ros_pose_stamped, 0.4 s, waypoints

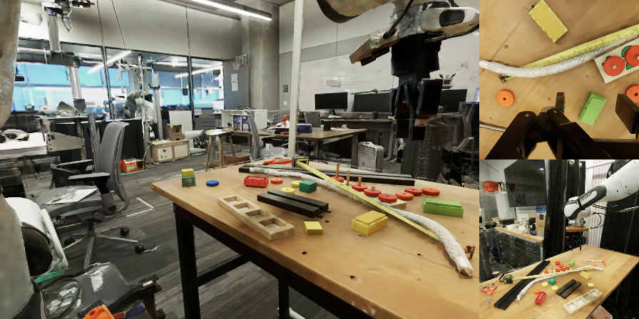R 627 -145 164, -5 -3 -100, 76 65 -6, 53. Camera 64 -313 227, 64 74 -20, 76 -65 -3
pose: {position: {x: 0.6269, y: -0.1455, z: 0.1643}, orientation: {x: -0.420, y: -0.907, z: 0.024, w: 0.018}}
gripper: {position: 0.0533}

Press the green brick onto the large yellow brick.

pose: {position: {x: 0.7057, y: -0.1856, z: 0.0799}, orientation: {x: -0.563, y: -0.827, z: -0.001, w: -0.002}}
gripper: {position: 0.0531}
